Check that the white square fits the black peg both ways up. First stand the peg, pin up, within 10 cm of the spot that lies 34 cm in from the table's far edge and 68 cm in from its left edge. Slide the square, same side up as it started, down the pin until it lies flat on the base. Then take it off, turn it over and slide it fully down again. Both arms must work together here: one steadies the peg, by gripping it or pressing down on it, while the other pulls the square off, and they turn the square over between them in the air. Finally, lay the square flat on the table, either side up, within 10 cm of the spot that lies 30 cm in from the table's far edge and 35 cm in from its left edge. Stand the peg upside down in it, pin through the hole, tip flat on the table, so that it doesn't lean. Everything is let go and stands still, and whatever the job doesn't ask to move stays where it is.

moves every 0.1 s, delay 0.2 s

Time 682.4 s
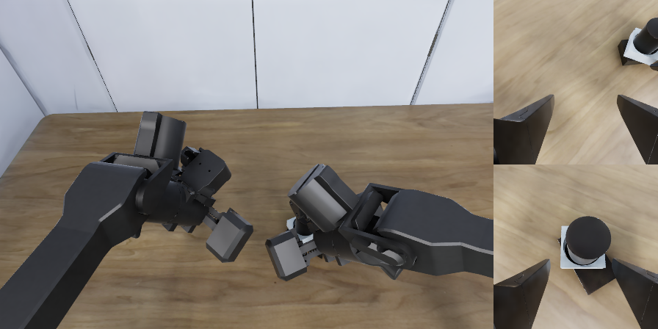C548 R518631325478583552592500540065 L484621330541582540570500428064

R508501493502490507500 L513503500500505500500
R508503496505487510500 L514503500499505500500
R509504499507486510500 L514502500500505500500
R508504499508486510500 L514503499500505500500
R507503499510487509500 L514503499500505500500
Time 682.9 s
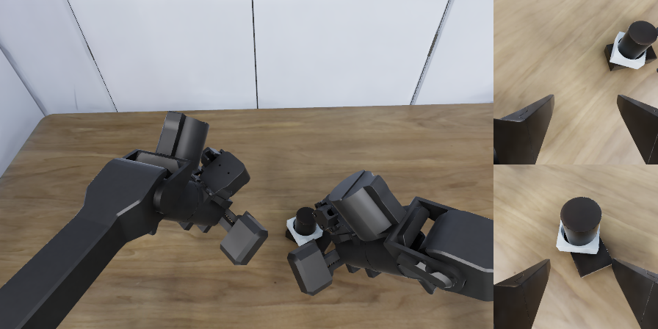C548 R522631322459576550583509555065 L490622330544582536563500422064

R507503499512487508500 L514503499500505500500
R507503498513488507500 L513503499500505500500
R507503499514489506500 L514503500500505500500
R507502498515490505500 L514503500500505500500
R507502499516491505500 L514502500500505500500
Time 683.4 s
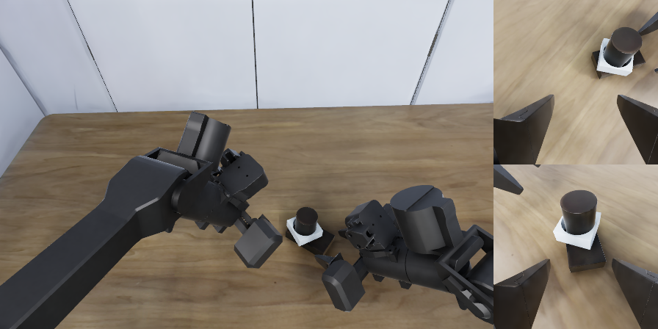C548 R526633321438559552568507573065 L497624329547582532556500417064

R504501500510494503500 L513502500500505500500
R501500500503498501500 L513502500500504500500
L509502500
L508501499500502500500
L508502500500503500500
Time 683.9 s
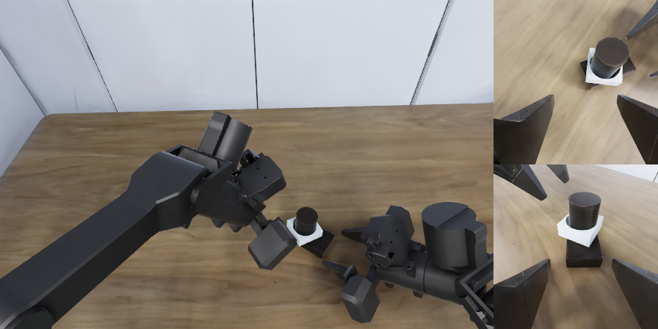C548 R528634320431548554561500579065 L503625329549582528549500413064

L509502500
L508501500500502500500
L508501500
L507501500500502500500
L506501500
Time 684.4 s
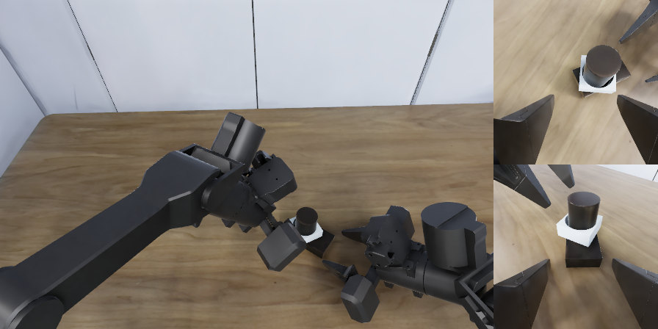C548 R528633321431548554562500579065 L507625329550582526546500411064

L505502499500502500500
L505502499
L505502500500502500500
L505501500
L504501500
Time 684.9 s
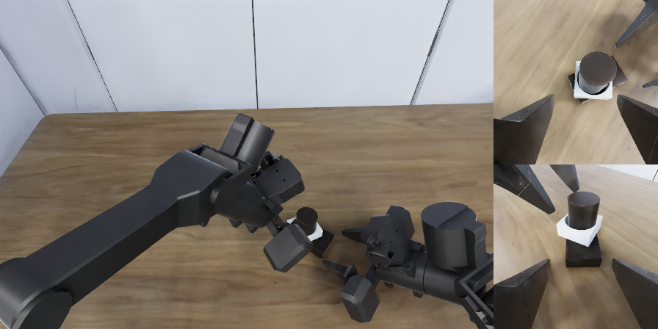C548 R528633320431548554562500579065 L510626328551582525544500410064

L504501500500501500500
L503501500
L503500500
L504500500500501500500
L504501501
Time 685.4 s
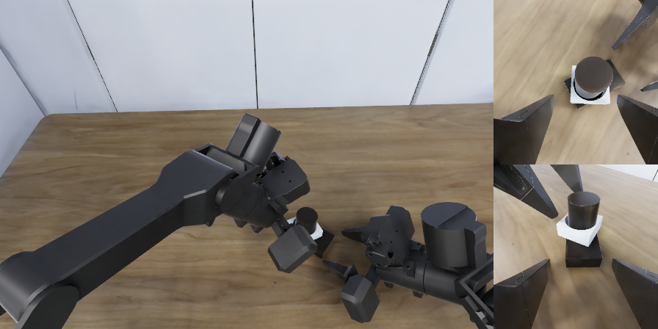C548 R528633320431548554562500579065 L511626328552582524542500409064

L504501500500502500500
L504501500
L504501500
L504501500500501500500
L502501500
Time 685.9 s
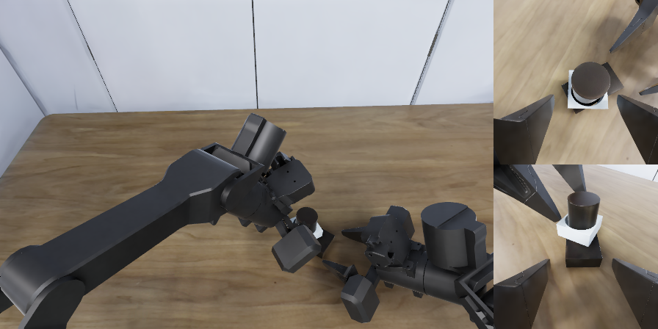C548 R528633320431548554562500579065 L513627328552582523540500408064

hold
hold
hold
R497502503 L503506501
R493503505 L506511502
R492505507 L507513503
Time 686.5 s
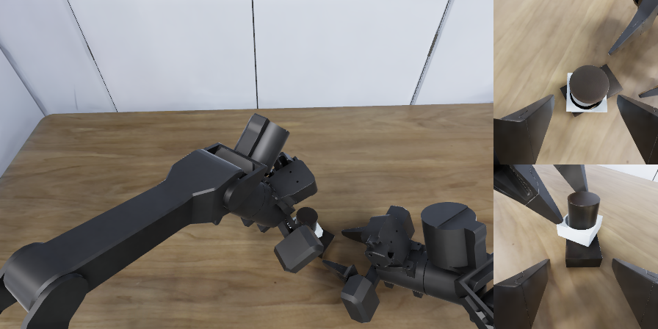C548 R527634321431548554561500579065 L514627328552582523540500408064

R495504505 L504510503
R495504504 L503507502
R494504505 L504506502
R493504505 L503505502
R494503505 L502503501
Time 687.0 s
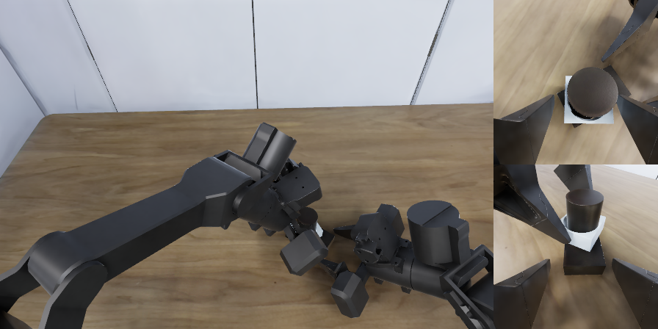C548 R524636323431548554561500579065 L517632329552582523539500408064

R496503503
R497501502
R499501501
hold
R500500501500500500460 L499501500499500500460
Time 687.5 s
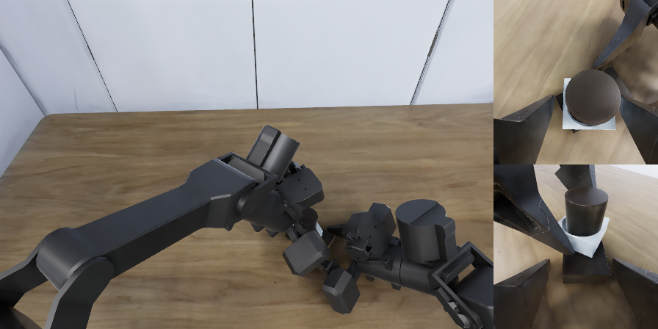C548 R522637325431548554561500579065 L517633330552582523539500408064

R500500501500500500460 L500500501499500500460
R500500500500500500460 L500500500500500500460
R500501500500501500461 L501500500500500500460
R500500500500501500462 L501496500500500500460
R500500500500500500462 L501491501500500500460
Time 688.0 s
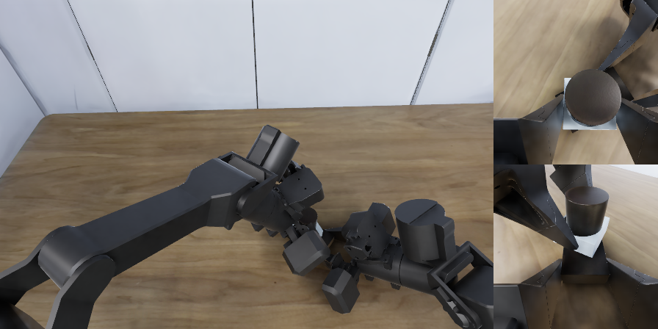C548 R522637325431548554561500579039 L517633330552582523540500408042

L501488501
L500487501
L500486500
L500485500
L500484500
